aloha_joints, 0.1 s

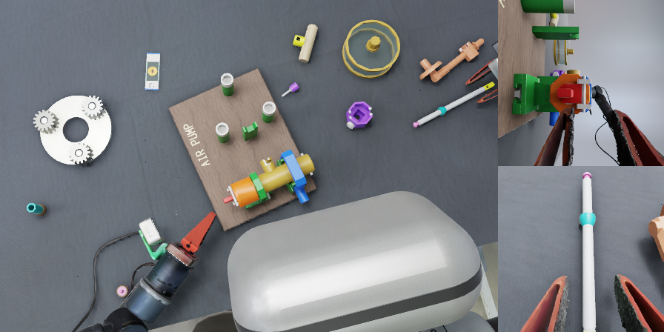R joints 11 121 -121 47 -77 -119, 366 -437 31, -18 71 -68, 97 22 -2, 31. L joints 29 123 -55 14 -38 -38, 253 117 99, 62 -79 3, -2 2 100, 26. Camera 166 75 1037, 17 -5 -98, -26 -96 0
[0.514, 2.138, -0.956, 0.251, -0.664, -0.670, 0.28, 0.189, 2.120, -2.108, 0.819, -1.349, -2.082, 0.33]

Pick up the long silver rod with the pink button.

[0.514, 2.138, -0.956, 0.251, -0.664, -0.670, 0.29, 0.179, 2.127, -2.095, 0.818, -1.338, -2.079, 0.33]
